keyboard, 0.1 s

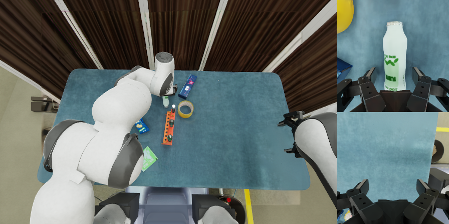R 420 549 102, 0 100 0, 1 0 -100, 85. L -20 828 418, -1 100 -1, -100 -1 -10, 62. Camera 848, 0 94 34, 100 0 0

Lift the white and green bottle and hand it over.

L> f1 x40
